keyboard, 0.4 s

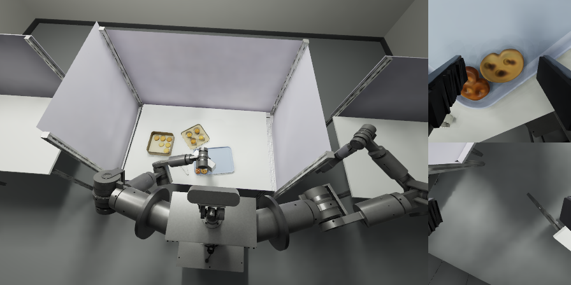R 635 1057 392, 0 100 1, 81 -1 58, 96. L -54 1369 497, 0 100 0, 80 0 -60, 56. Camera 1428, 1 89 46, 100 -1 0

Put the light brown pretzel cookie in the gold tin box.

L> f14 q2
